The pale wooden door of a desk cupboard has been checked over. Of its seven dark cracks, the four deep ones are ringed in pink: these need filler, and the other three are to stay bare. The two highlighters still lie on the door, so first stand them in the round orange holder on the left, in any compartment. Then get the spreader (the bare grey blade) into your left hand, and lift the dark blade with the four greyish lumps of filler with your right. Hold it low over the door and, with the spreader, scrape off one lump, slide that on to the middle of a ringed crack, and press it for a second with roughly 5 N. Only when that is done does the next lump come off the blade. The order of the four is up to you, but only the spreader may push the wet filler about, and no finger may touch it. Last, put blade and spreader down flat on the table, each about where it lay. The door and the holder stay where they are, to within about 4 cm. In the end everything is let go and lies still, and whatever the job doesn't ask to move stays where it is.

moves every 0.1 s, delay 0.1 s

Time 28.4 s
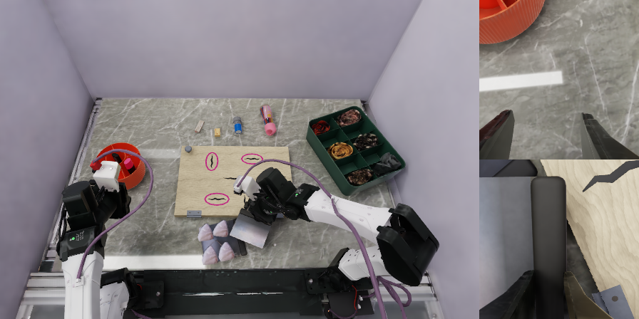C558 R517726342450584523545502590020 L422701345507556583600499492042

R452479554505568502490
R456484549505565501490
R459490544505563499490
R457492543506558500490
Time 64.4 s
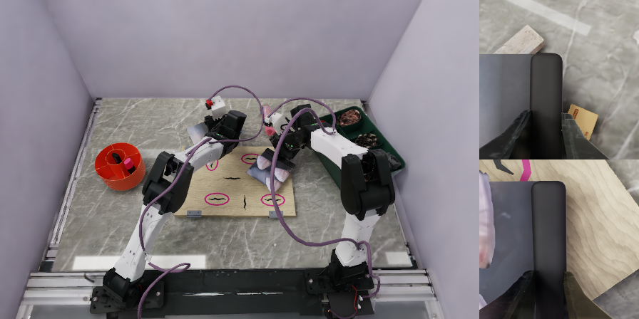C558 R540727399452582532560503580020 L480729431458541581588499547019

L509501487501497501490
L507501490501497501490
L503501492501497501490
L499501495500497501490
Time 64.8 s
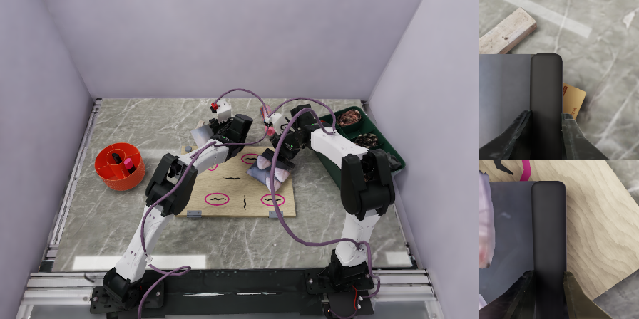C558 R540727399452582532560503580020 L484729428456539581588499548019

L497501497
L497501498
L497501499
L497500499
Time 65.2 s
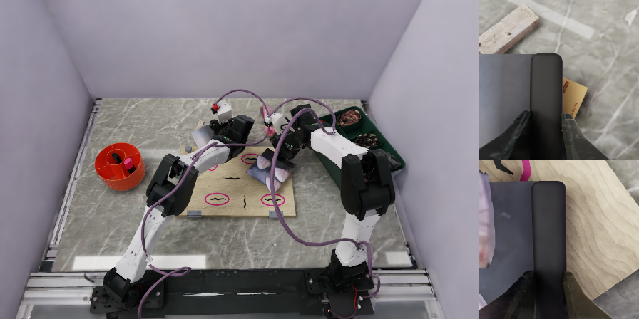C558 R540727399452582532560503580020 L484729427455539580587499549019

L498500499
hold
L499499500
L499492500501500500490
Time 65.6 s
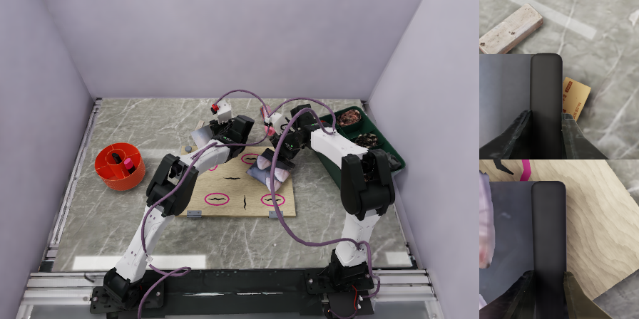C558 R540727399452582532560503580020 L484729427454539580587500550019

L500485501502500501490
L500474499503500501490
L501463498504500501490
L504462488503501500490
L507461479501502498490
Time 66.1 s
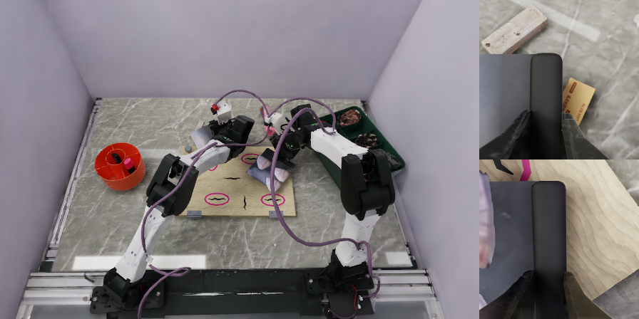C558 R540727399452582533560503580020 L483729426453538579586501551019

L510464467499503495490
L510472458497502494490
L510483453495502493490
L509494451493502492490
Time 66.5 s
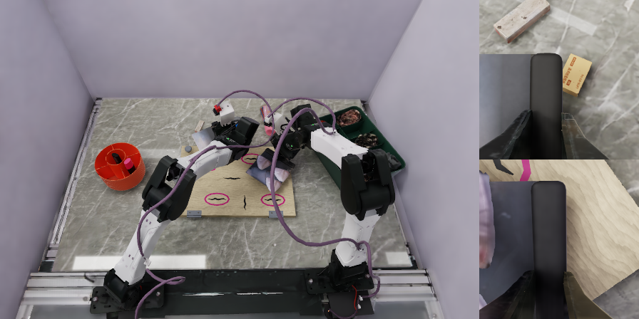C558 R540727399452582533560503580020 L487722418455540580587500549019

L508500450492502492490
L508501450491502491490
L509499452492502490490
L510498453492502490490
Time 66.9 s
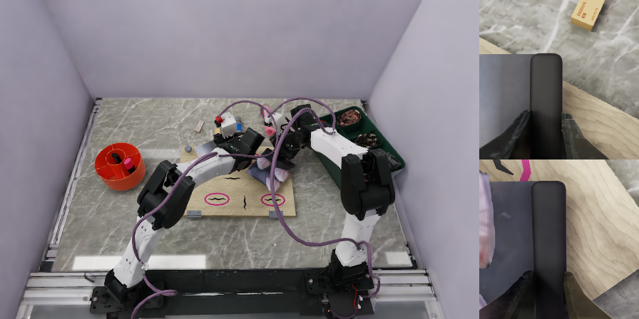C558 R540727399452582533560503580020 L490724405458548577588500548019

L507501461493502491490
L504506469494502493490
L500507480496501495490
L499507487497501496490
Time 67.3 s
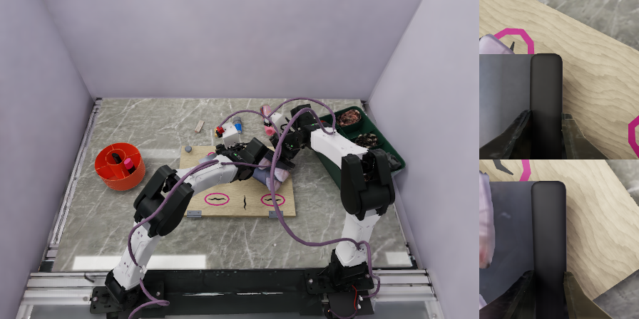C558 R540727399452582532560503580020 L493726394462554575588497547019

L498500492498501496490
L499497494499501497490
L499496495499501497490
L499495495499501497490
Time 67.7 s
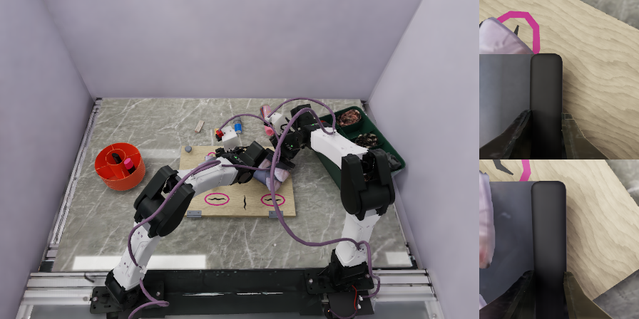C558 R540727399452582532560503580020 L493728393462556574588497547019

L499495495499501497490
L499495495499501497490
L499494496
L500492498
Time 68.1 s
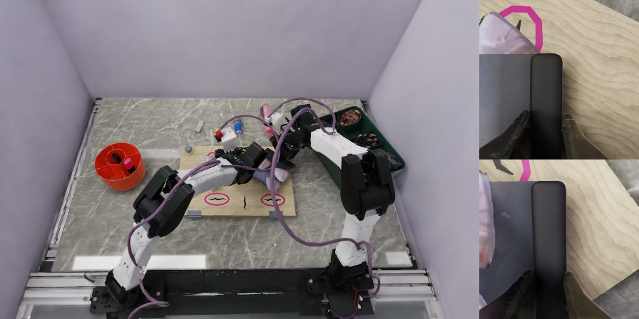C558 R540727399452582532560503580020 L493729392463557574588497547019

L500494500
L499498500
L499503500
L499504500
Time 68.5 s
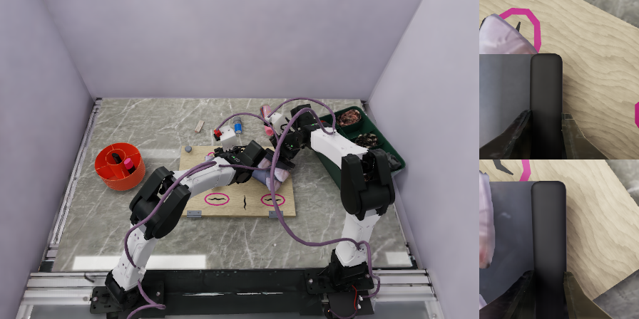C558 R540727399452582533560503580020 L493726392465557574589495546019

L499502501
L499502501
L499502501
L499502501
L499502501
L499502501
L499502501
L500502501
L499502501
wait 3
L500502500
L500502500
L498502502
L497503505499500502490
L492504512498500503490
L488505519497501504490
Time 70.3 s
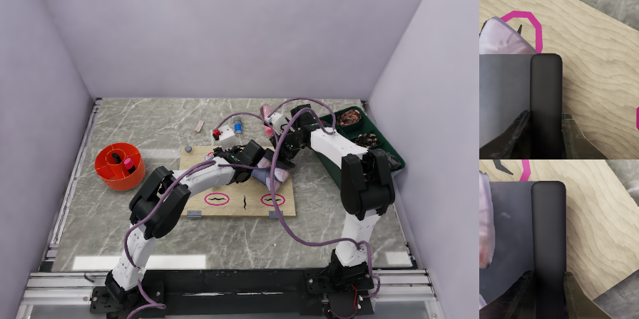C558 R540727399452582533560503580020 L492726392464557574588494547019

L486505524497501505490
L488502528497502504490
L494501524498503503490
L499502519498504502490
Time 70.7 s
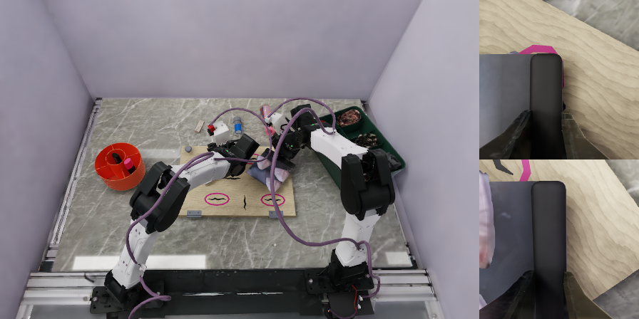C558 R540727399452582533560503580020 L486729398460558571587500549019

L504505511498504501490
L506507506499504501490
L506513501497503501490
L503519496495503502490
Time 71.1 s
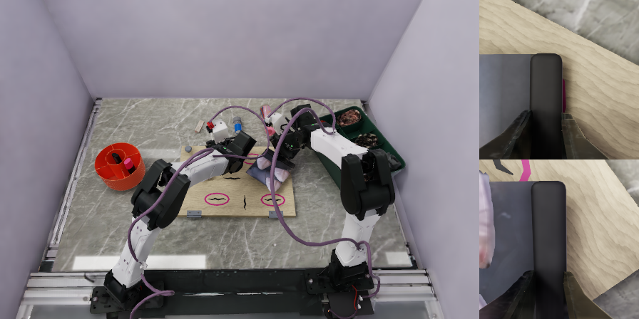C558 R540727399452582533560503580020 L485731401460559570588502548019

L501523493492503503490
L500525490491503504490
L500525490491503504490
L500524490491503504490
L500522491492503503490
L500520492493503503490
L500519493493503503490
L501517494494503503490
L501515494494503503490
L501514495495503503490
L501512496495503503490
L502510497496503502490
L502510497496502502490
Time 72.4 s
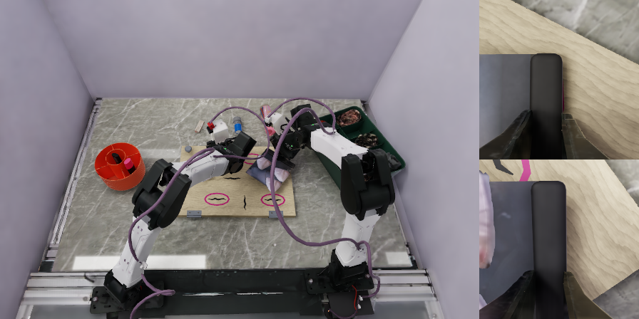C558 R540727399452582533560503580020 L485732401460559570588503548019

L502510497496502502490
L502510497496502502490
L502510497496502502490
L502510497496502502490
L502510497496502502490
L501510497496502502490
L501510496496502502490
L501509496496502501490
L501509495497502501490
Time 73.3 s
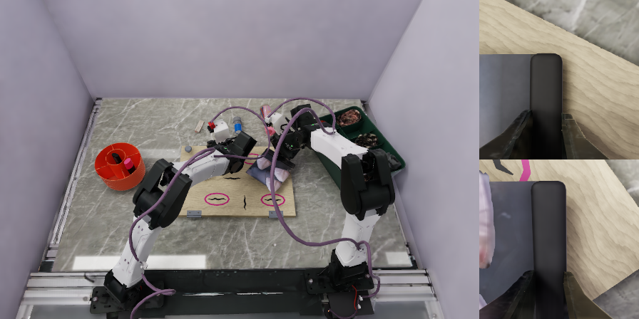C558 R540727399452582533560503580020 L485732401460559571588504547019

L501509495497501501490
L503501498499501500490
L506492501502501499490
L508477503506501498490
L510462506510501498490
R501500500 L511449505511502497490
L512437505512503497490
R501500499500501499490 L521428499511511492490
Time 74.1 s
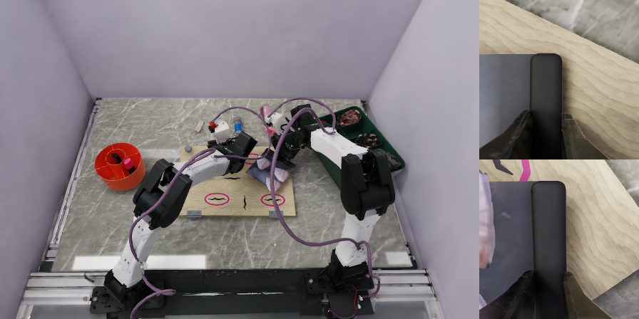C558 R540727399452582533560503580020 L486732401460558571589505545019

L529420494509517488490
R501500499 L543420484506529481490
R502499500500502500490 L554429476502537477490
L562441468499544475490
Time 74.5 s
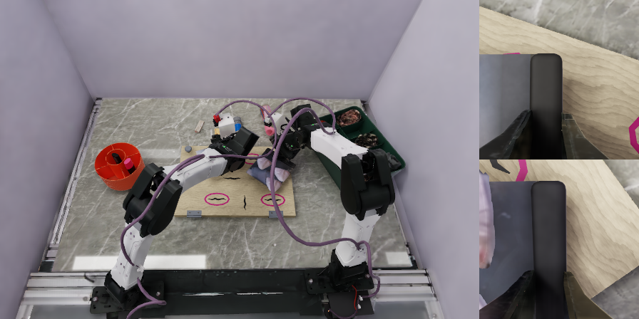C558 R540727399453582533561503579020 L493719398478561576596497530019

R501499499499502500490 L567446466498548474490
R501498499 L568448463500549473490
R501498499499502500490 L567446462502548472490
R502498499 L565446460505546472490
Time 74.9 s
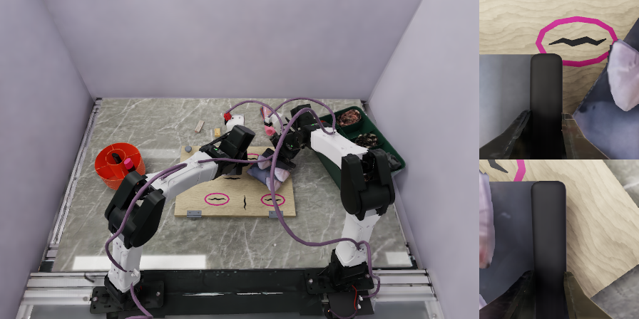C558 R540727399454582533562503579020 L508713388522569569597478491019

R501498499499502499490 L563445459506544471490
R501498500 L560447459507542472490
R501497501500502499490 L557448460508540472490
R502498501 L550452468509535474490
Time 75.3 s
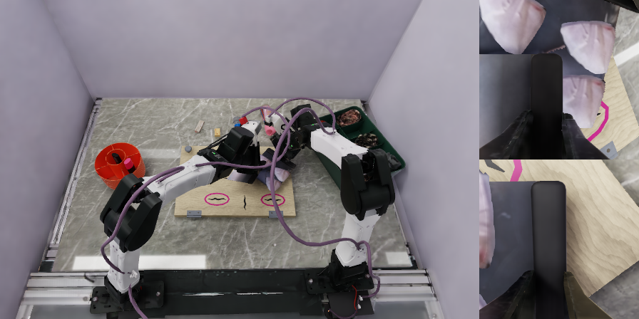C558 R541727399455583534563503578020 L523710377559565549581458459019

R501499502 L544460474509530476490
R501502502 L535475485508523481490
R500506501 L529491494506518485490
R500509501 L522501500505513489490
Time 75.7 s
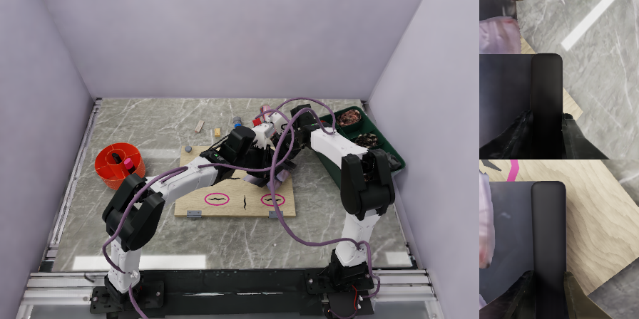C558 R541727399455583534564503577020 L534706370579553532560446441019

R500512500 L517501504505510491490
R501513499 L514489505506507491490
R499513496 L511484506506506491490
R497511496 L509481506506504492490
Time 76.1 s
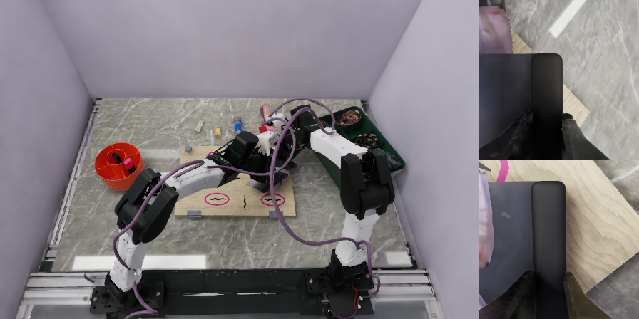C558 R542728400457583535565501576020 L537714370582552524554443438019

R496509496 L508479506506503492490
R496508496498499502490 L507478505506502493490
R496508496498499502490 L507477505506502493490
R496508496498499503490 L506477504505502493490
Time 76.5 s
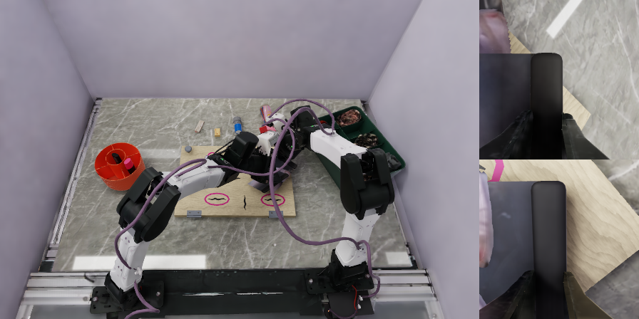C558 R542729400458583536565500576020 L538715370583551523553443437019

R496507496498499502490 L506477504505502493490
R497507496 L506477505505502494490
R499506496 L505479505505501494490
R501504497 L503482505505500496490
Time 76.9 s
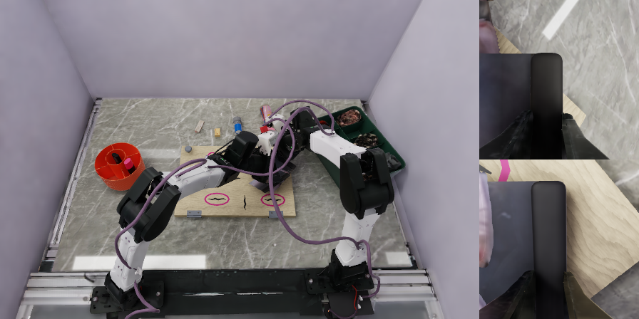C558 R541730400456583536565502576020 L538714370584549522550442436019

R501503498 L502486504504500497490
L500490502
L500491501
L500492500
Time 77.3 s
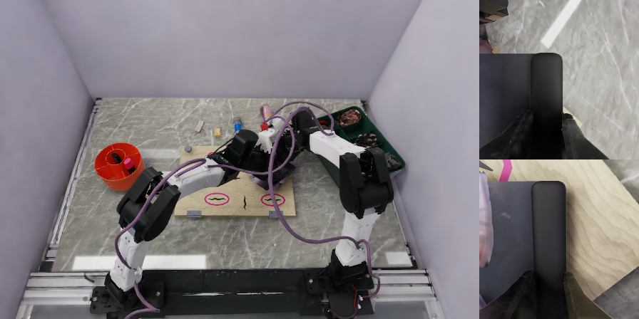C558 R541731399456583535565503576020 L539712371586546523548443434019

L500493500
L499494500
L499494500
L499495499
L499497499
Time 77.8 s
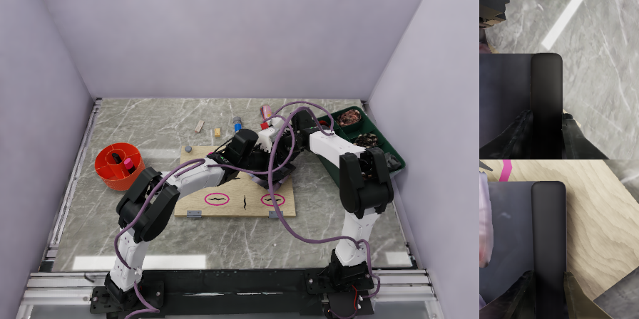C558 R541731399456583534565503576020 L539710371586545523548443433019

hold
L500503499
L500504500
L500504500
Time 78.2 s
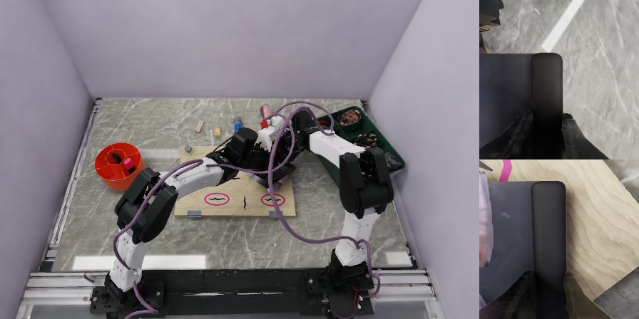C558 R541731399456583534565503576020 L539709371587544524547443433019

L500504500
L500504500
L499504500
L500507500498499501490
L500510500
L500511500498500502490
L500514500497499502490
L500516500497500503490
L500519500496500503490
L500522500496499503490
L500525500496499504490
L500528499495499504490
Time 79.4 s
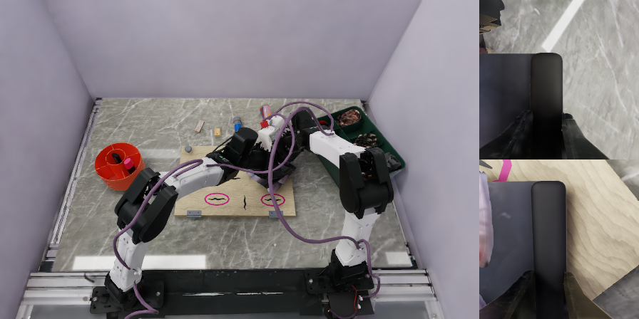C558 R541731399456583534565503576020 L539709371587544524547443433019

L499531499495500504490
L499532499494500505490
L499531499495500504490
L499530499495500504490
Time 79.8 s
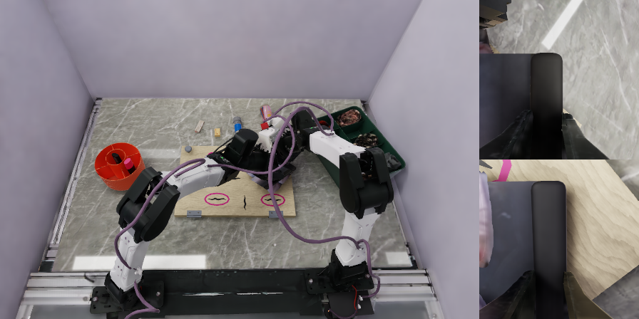C558 R541731399456583534565503576020 L539711371586546523548443434019

L499528499495499504490
L499528499495499504490
L499528499495499504490
L499529499495500504490
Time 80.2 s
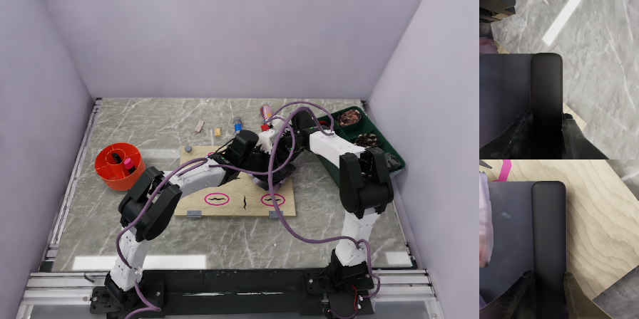C558 R541731399456583534565503576020 L539713371585547522549443434019

L499529499495500504490
L499528499495499504490
L499527499495499504490
L499526498496499504490
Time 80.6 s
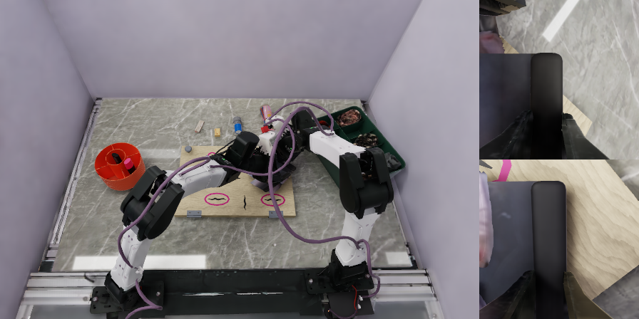C558 R541731399456583534565503576020 L539716371585548522549442435019

L499527499495499504490
L499528498495499504490
L499529498495500504490
L498530498495499504490
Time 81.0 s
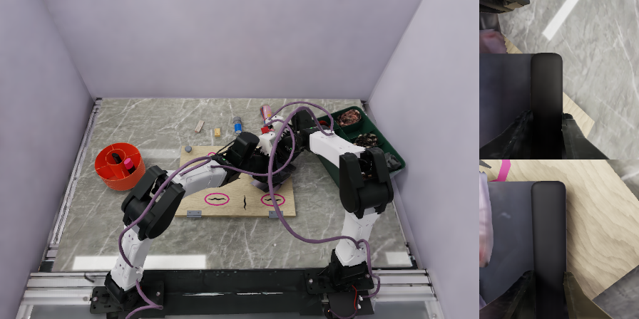C558 R541731399457583534565503576020 L539717371585549521550442435019

R500498500 L498531498495499504490
R499498500 L500500500500500500490
R499497500
R498497500
R499498500
R499497500 L498503501
R499498500 L497504502499499501490
R499498500 L493505506499498501490
R499498500 L490506510498497501490
R499498500 L486507514499496501490
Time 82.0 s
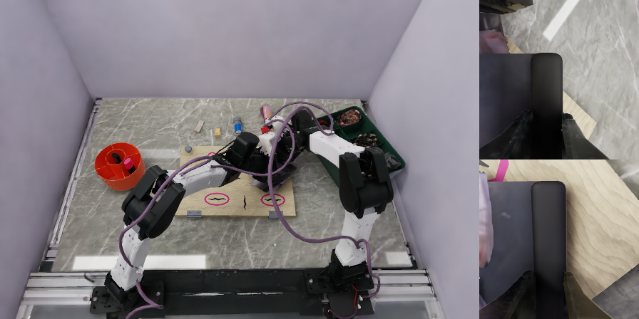C558 R542731399457584534565502576020 L539717371585549522550442435019

R499498500 L483507517499495501490
R499498500 L482507517499495501490
R500498500 L482507517499495501490
L482507517499495501490
